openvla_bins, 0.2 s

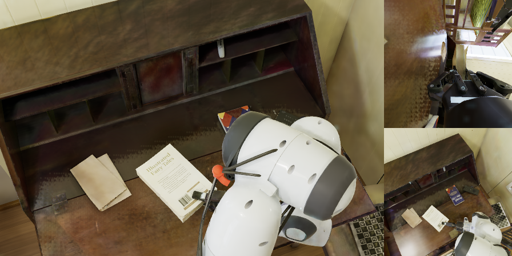R 16 189 1196, -94 -22 26, -11 -52 -85, 25. Camera 1198, -1 -56 -83

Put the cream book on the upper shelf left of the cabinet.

113 119 129 128 129 133 1
